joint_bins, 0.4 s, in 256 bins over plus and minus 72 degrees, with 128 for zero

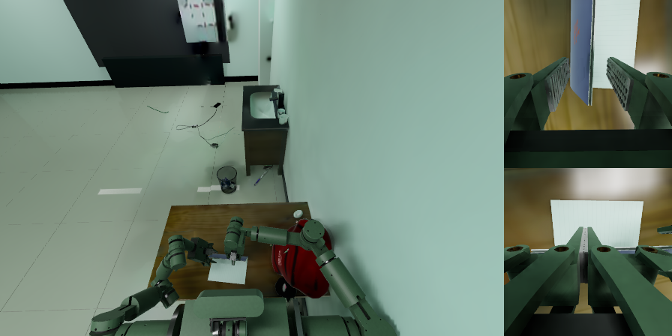R joints 5 115 -1 -55 -75 -84 86, 335 52 145, -13 12 -98, 13 99 10, 0. L joints -118 -98 139 -128 -27 130 24, 363 156 145, 14 -30 -94, -98 8 -17, 43. Camera -53 -62 1267, 69 0 -72, -2 -100 -2

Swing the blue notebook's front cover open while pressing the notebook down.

127 127 130 123 126 128 132 0 123 128 122 141 125 121 135 107
